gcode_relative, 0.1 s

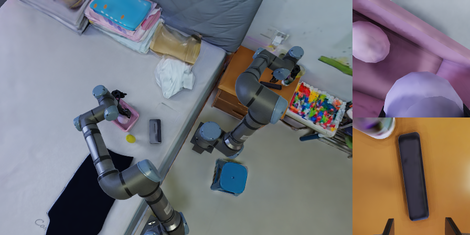R -209 -906 104, 0 0 -100, -16 99 0, 58. L 529 -179 105, -26 5 -96, -91 -34 23, 75. Camera 46 -6 1445, 13 -24 -96, -88 -48 0

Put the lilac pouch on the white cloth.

T2 G91 G1 X-9.0 Y-14.7 Z13.2 A-0.2 B-0.2 C3.3 S34.9
